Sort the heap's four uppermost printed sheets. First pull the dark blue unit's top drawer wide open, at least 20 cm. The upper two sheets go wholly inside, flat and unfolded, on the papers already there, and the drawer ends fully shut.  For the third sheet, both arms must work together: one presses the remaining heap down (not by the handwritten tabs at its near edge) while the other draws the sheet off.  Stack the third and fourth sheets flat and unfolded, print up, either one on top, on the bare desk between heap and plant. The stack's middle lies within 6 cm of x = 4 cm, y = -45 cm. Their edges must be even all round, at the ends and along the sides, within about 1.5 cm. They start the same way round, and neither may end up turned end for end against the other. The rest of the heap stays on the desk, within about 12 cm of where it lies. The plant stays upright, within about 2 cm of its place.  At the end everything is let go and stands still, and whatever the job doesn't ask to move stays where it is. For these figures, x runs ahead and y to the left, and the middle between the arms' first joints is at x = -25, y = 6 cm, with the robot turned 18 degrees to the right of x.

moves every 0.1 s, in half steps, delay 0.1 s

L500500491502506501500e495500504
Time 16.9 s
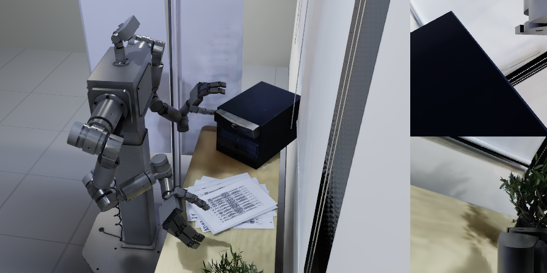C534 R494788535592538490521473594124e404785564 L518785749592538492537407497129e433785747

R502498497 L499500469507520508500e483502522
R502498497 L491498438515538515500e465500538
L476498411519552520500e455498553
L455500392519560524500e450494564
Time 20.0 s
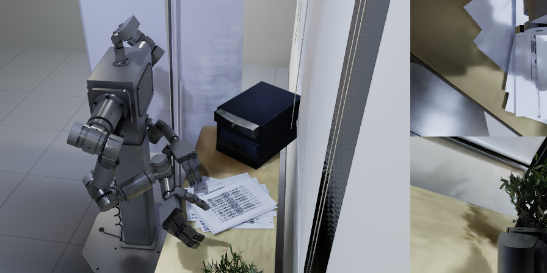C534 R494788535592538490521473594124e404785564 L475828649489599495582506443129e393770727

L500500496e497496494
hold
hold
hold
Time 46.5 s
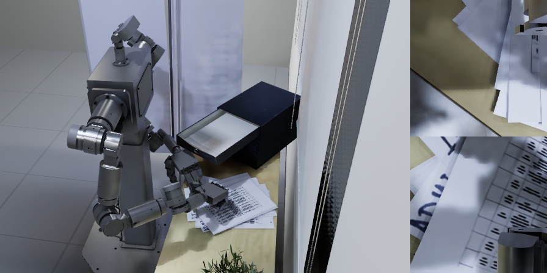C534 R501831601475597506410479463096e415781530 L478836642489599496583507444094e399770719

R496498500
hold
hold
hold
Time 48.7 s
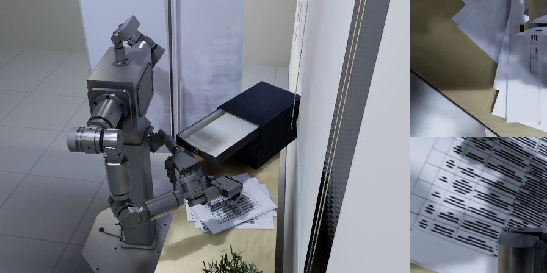C534 R518828608475597505410478463096e432779537 L478837642489599496583506444094e400770719

R525498512
R525500512
R524500514
R524498514
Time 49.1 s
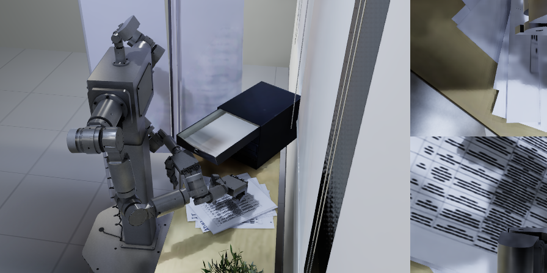C534 R523828610475597505410478463096e437777540 L478837642489599496583506444094e400770719

R525498512
R524500514
R523504513
R523508513
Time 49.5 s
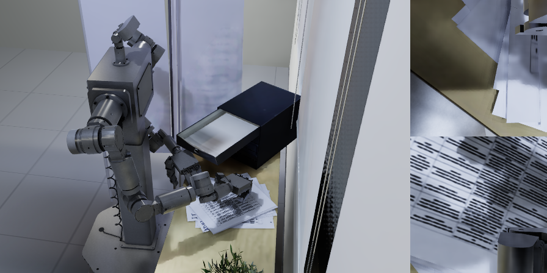C534 R528829613475597505410479463096e443775542 L478837642489599496583506444094e400770719

R520510513
R513510510
R508512507
R504512505
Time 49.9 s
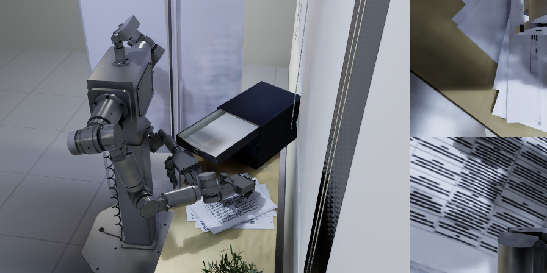C534 R531831615475597505410479463095e446773545 L478837642489599496583506444094e400770719

R501512503
R490508494
R479502488
R474502485
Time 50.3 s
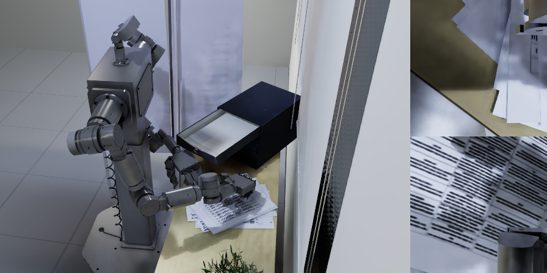C534 R530831615475597507409480463095e445774545 L478837642489599496583506444094e400770719

R474502485
R476502486
R476502486
R474502485
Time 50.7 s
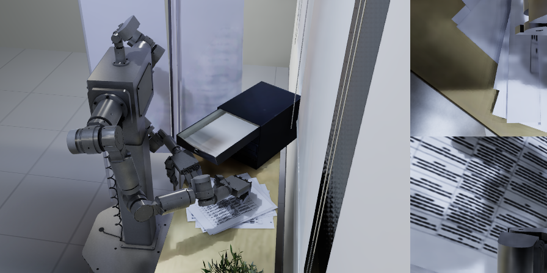C534 R525831612476597507409480463096e440777542 L478837642489599496583506444094e400770719

R474502485
R474502485
R474502485
R474502485
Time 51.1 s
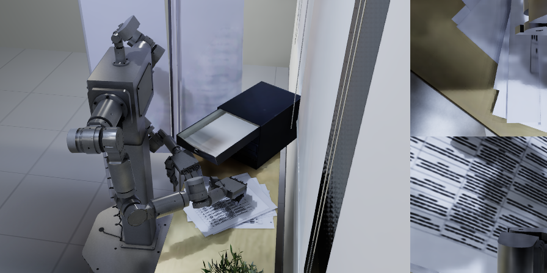C534 R520831609476597507409480463096e434778538 L478837642489599496583506444094e400770719

R476502486
R476502486
R473502487
R474502485
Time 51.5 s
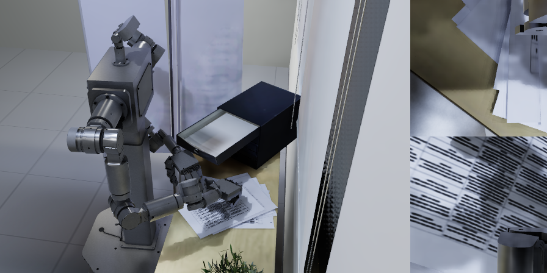C534 R515831607476597507409480463096e429780536 L478837642489599496583506444094e400770719

R476502486
R484502491
R486502492
R483500490
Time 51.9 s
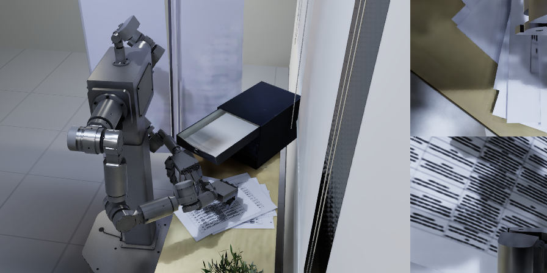C534 R511831604476597507410480462096e425780534 L478837642489599496583506444094e400770719

R483500493
R483502493
R486502492
R486502492
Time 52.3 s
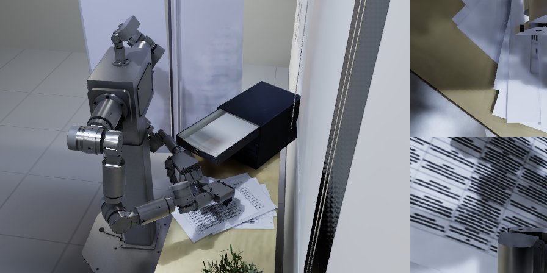C534 R508831603476597507410480462096e422781532 L478837642489599496583506444094e400770719

R488500493
R490500494
R490502494
R491502495
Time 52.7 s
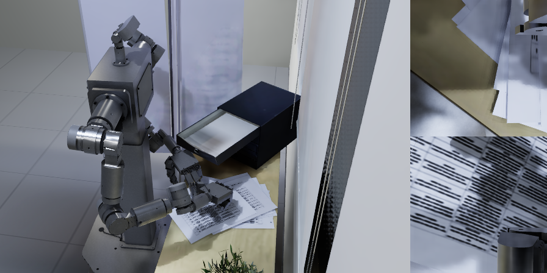C534 R506831601476597506410480462096e420781531 L478837642489599496583506444094e400770719

R490500497
R490500497
R493500496
R495500497
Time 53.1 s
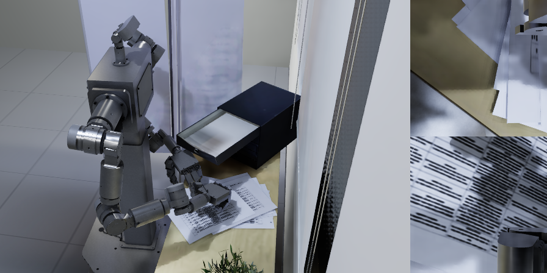C534 R504831601476597507410480462096e418781530 L478837642489599496583506444094e400770719

R495500497
R495500497
R495500497
R496500500
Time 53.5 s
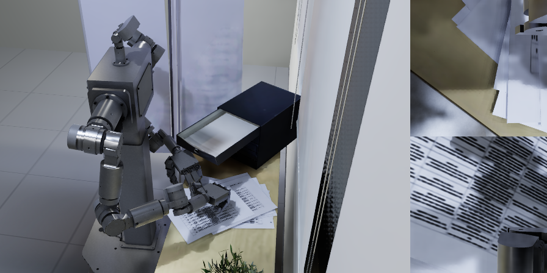C534 R503831600476597506409480463096e417781530 L478837642489599496583506444094e400770719

R496500500
R495502497
R495500497
R495500497
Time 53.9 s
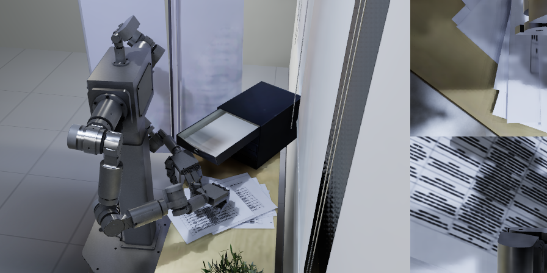C534 R502831600476597507410480463097e416781529 L478837642489599496583506444094e400770719

R494500499
R495500497
R497500498
R497500498
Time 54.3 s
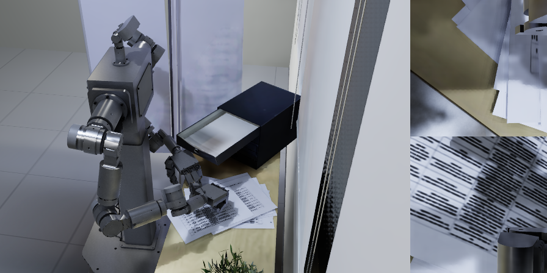C534 R502831599476597506410480463096e415781529 L478837642489599496583506444094e400770719

hold
hold
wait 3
R489500496
R478500490
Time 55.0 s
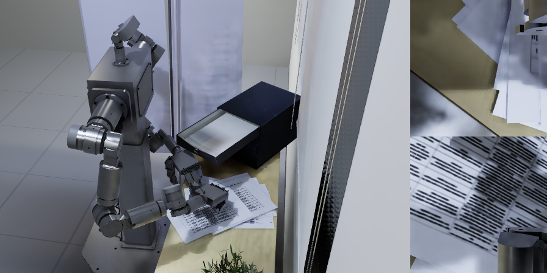C534 R500831599476597507410480462096e414781528 L478837642489599496583506444094e400770719

R475502488
R475502488
R475500488
R475500488
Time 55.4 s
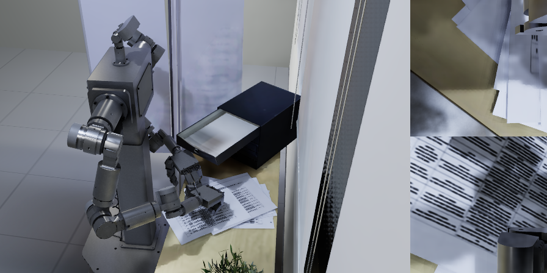C534 R495831596476597506409480463096e409780526 L478837642489599496583506444094e400770719

R473502487
R475500488
R475500488
R475502488
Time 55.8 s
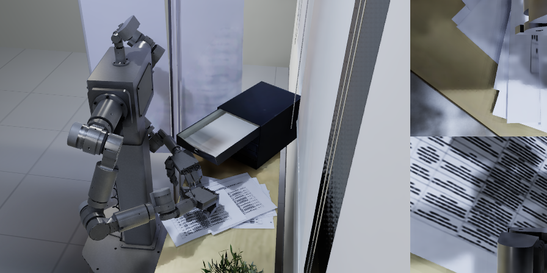C534 R490831593476597506409480463096e404779523 L478837642489599496583506444094e400770719

R473502487
R472500489
R474500490
R475502488
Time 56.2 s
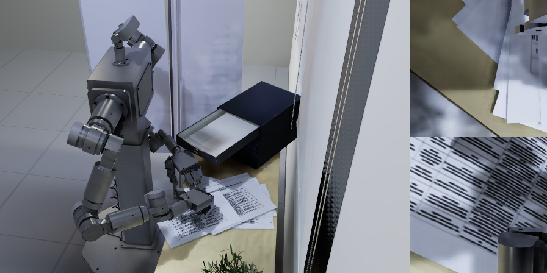C534 R485832591476597506409480463096e399778521 L478837642489599496583506444094e400770719

R475502488
R475502488
R475502488
R473502487
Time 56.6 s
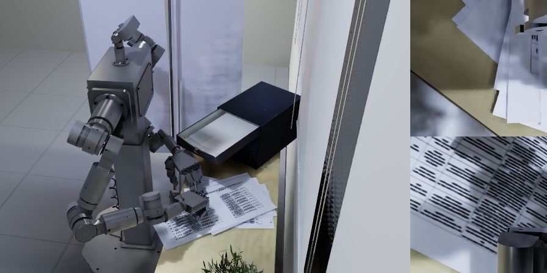C534 R480832588476597506409480463097e394776519 L478837642489599496583506444094e400770719

R474500490
R477498492
R487488495
R495478497
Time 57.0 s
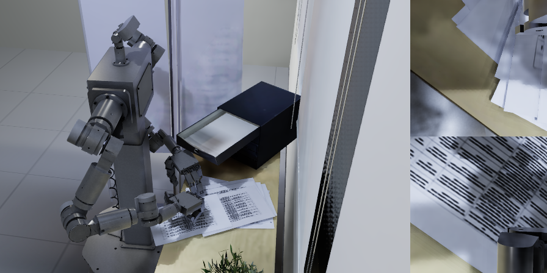C534 R475831587475596507410479463097e390774517 L478837642489599496583506444095e400770719

R496480495499500497500
R491484495499500493500
R482492492499500490500
R476498489499500490500
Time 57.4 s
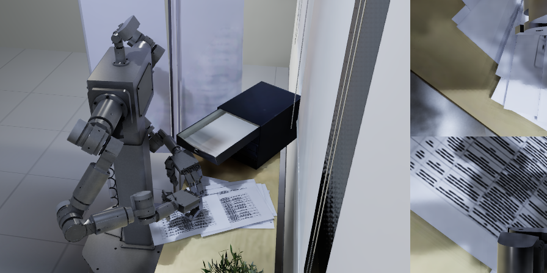C534 R473828585480598505409483463096e386772516 L478837642489599496583506444095e400770719

R474500490500500491506
R474500490501500489507
R474500490501500489506
R471500491500500491500
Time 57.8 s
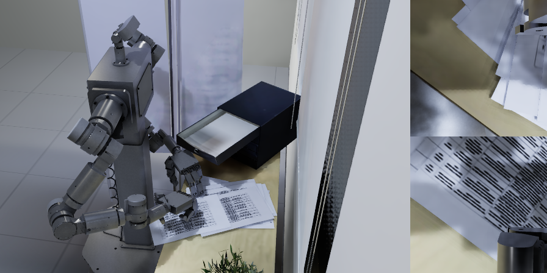C534 R468828582489599504408491462101e378769516 L478837642489599496583506444095e400770719

R474502490500500491505
R474502490501500489505
R474500490501500489506
R474500490500500491500
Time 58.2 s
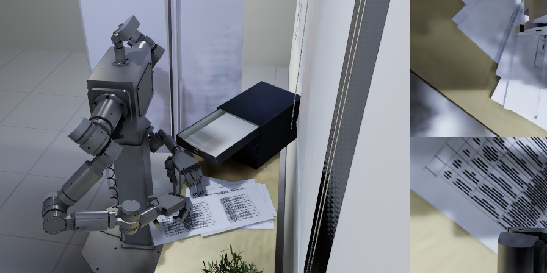C534 R463828580497600503408499461106e371767521 L478837642489599496583506444095e400770719

R484500496
R486502497501500494500
R484502491500500491500
R483500493501502494500
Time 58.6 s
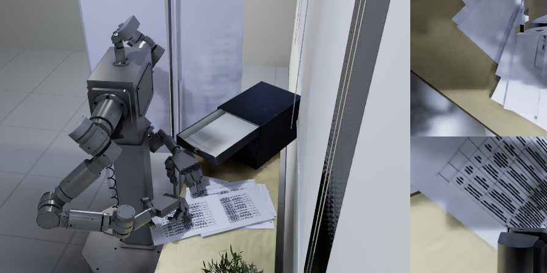C534 R459829578503600503408504461107e366766526 L478837642489599496583506444095e400770719

R485500494501500494506
R485500494501500494506
R487500495500500496500
R489500496500500496500
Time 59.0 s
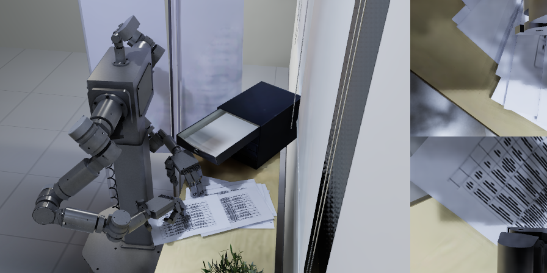C534 R456829577508600503408508461112e363765529 L478837642489599496583506444095e400770719

R489500496500500496505
R490500497500500496505
R493500496
R493500496500500496500
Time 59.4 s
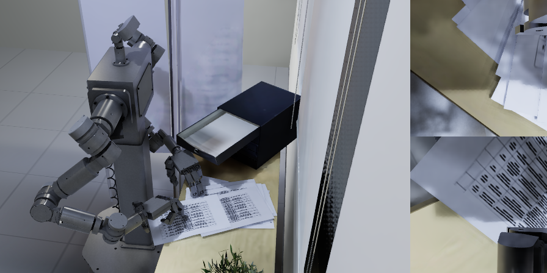C534 R454829576511599503409511461115e361764531 L478837642489599496583506444095e400770719

R493500496
R492500498
R495500497499500497500
R497500498
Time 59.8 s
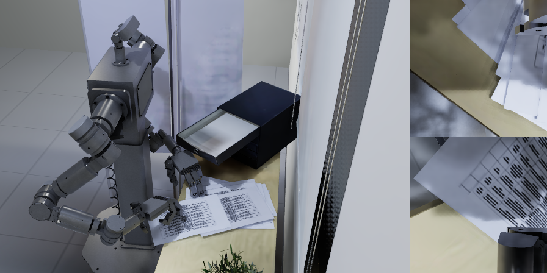C534 R453829575513599502409513461115e360764532 L478837642489599496583506444095e400770719

R497500498
R497500498499500497500
R497500498
R494500499
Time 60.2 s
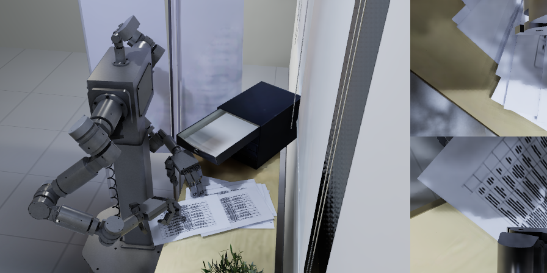C534 R452829575515599502409514460115e359763533 L478837642489599496583506444095e400770719

R495500497501500498500
R497500498
R497500498499500497500
R497500498
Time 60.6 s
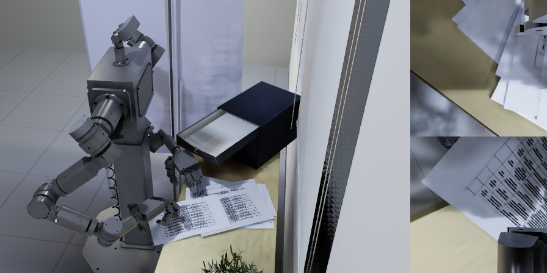C534 R451829574516599502410516460115e359763533 L478837642489599496583506444095e400770719

R497500498501500498500
R497500498
R497500498499500497500
hold
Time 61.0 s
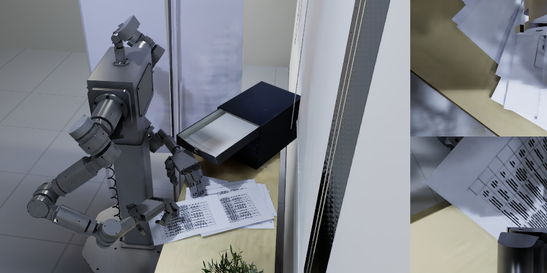C534 R450829574518598502410517460115e358763534 L478837642489599496583506444095e400770719

hold
hold
hold
R496508507503504490500
R492516514505506480500
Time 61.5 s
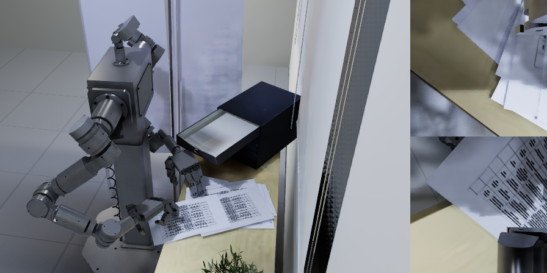C534 R450830574521598502410520461115e358763536 L478837642489599496583506444095e400770719

R489520519507506479500
R490520517507506479500
R490518517506508476500
R490518517506508476500
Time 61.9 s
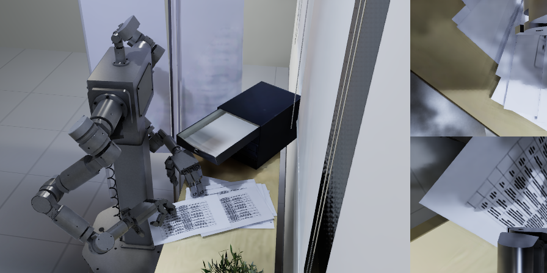C534 R447835577538592504413537466115e361767544 L478837642489599496583506444095e400770719

R490520517507506479500
R490520517506506478500
R490518517506506478500
R492518518507506479500
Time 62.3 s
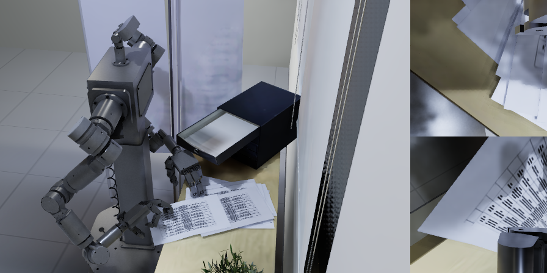C534 R445839581553585505420552471115e368772548 L478837642489599496583506444095e400770719

R496516516506506481500
R498514515505506482500
R509510512504502489500
R519506511503500495500
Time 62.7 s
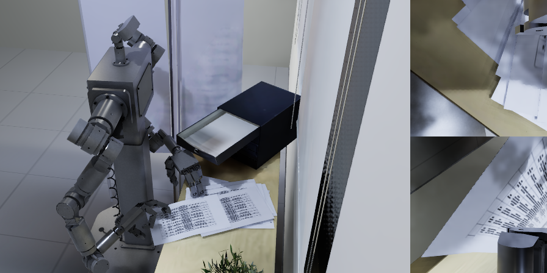C534 R445842583563577505425562477115e379778547 L478837642489599496583506444095e400770719

R526504507
R527504508
R527500508500500500492
R523498508500500500492
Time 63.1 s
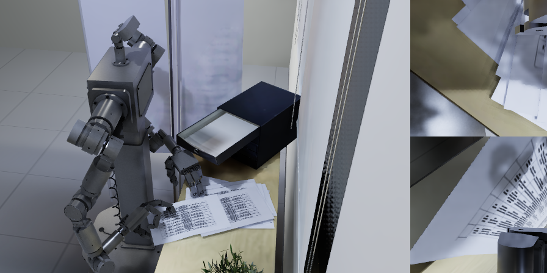C534 R450842585564576505426564477112e384780548 L478837642489599496583506444095e400770719

R515500506
R513496505499500502484
R515492506498500503483
R512494507497502505506
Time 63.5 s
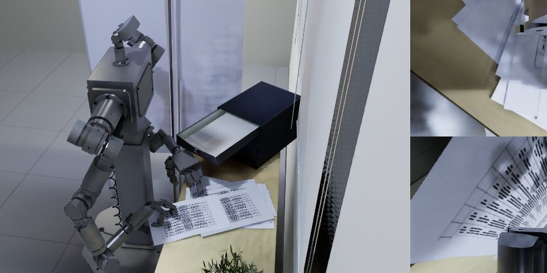C534 R454842586563577505426563476085e383780549 L478837642489599496583506444095e400770719

R507496504498502503482
R501498503500500500479
R499500502500500500507
hold
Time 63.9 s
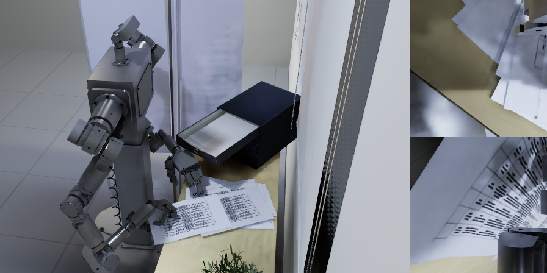C534 R455841587562578504425561477065e380779551 L478837642489599496583506444095e400770719

hold
hold
hold
R500500500500500500478
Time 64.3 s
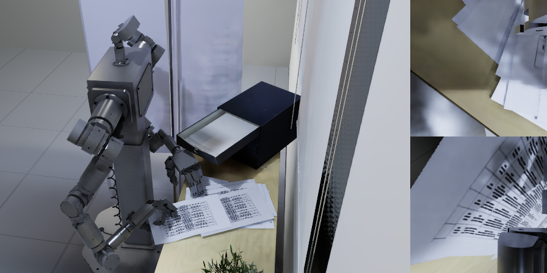C534 R455841587562578504425561477065e380779551 L478837642489599496583506444095e400770719

R500500500500500500478
R500500500500500500512
hold
hold
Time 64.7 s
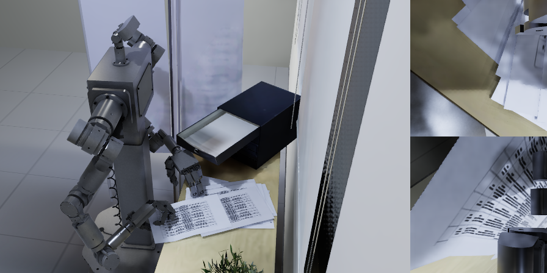C534 R455841587562578504425561477042e380779551 L478837642489599496583506444095e400770719

hold
hold
R500500500500500500479
R500500500500500500479
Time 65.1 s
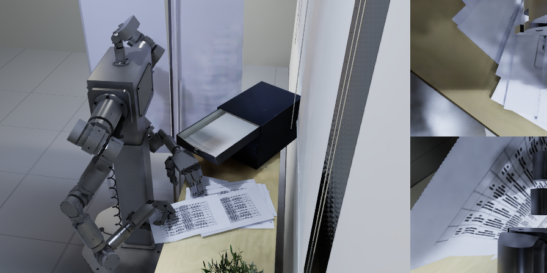C534 R455841587562578504425561477016e380779551 L478837642489599496583506444095e400770719

R500500500500500500508
hold
hold
hold
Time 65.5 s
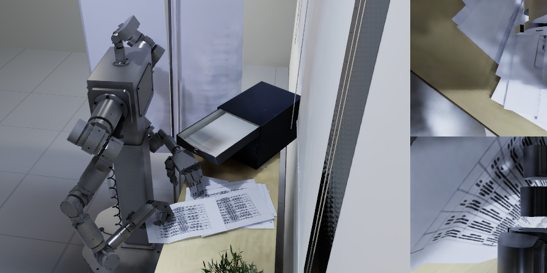C534 R455841587562578504425562477020e380779551 L478837642489599496583506444095e400770719

hold
R500500500500500500479
R500500500500500500479
hold
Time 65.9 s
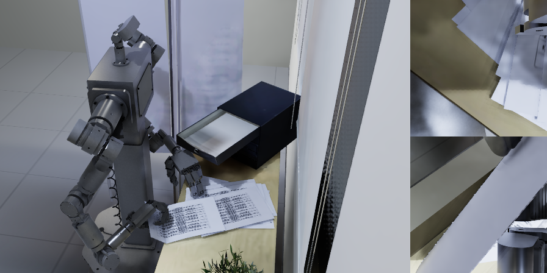C534 R455841587562578504425562477000e380779551 L478837642489599496583506444095e400770719

hold
hold
R498490499
R499480497
